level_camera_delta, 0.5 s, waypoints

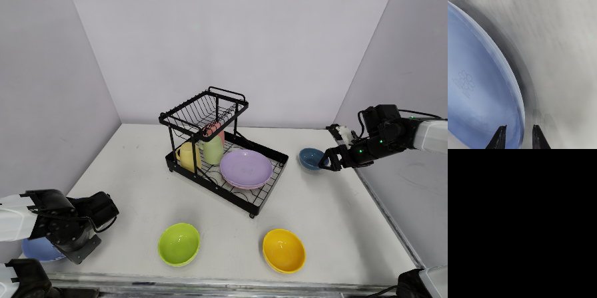R 360 443 445, -25 85 46, -95 -12 -29, 90. L -391 557 233, -41 88 22, 76 47 -44, 26. Camera 591, 1 66 76, 100 -1 0

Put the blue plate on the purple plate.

R500500500500500500499 L502510507501503499490
